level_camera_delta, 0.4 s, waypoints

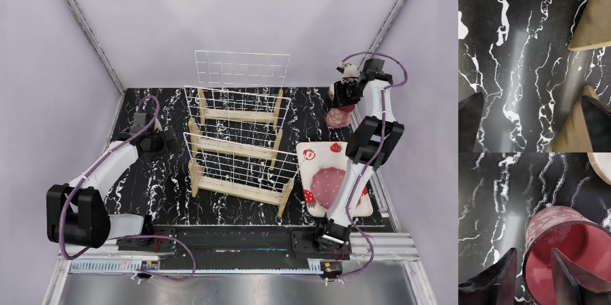R 447 738 670, -18 80 58, 96 2 28, 30. L -241 756 444, 14 84 52, 95 -27 18, 88. Camera 854, -1 86 51, 100 1 0

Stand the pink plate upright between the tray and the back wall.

R506446471497505505501 L500500500
